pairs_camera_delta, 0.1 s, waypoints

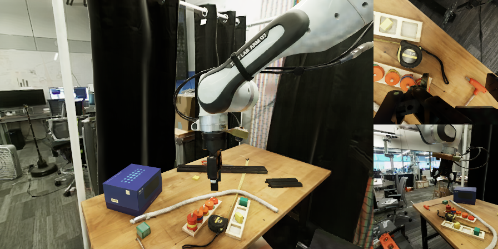R 93 188 565, 7 100 3, -28 5 -96, 71. Camera 534, -3 -97 -25

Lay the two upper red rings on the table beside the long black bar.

position x=-32 y=+17 z=+33 rotation rx=+2.3 ry=-10.2 rz=-1.4 grip=+1
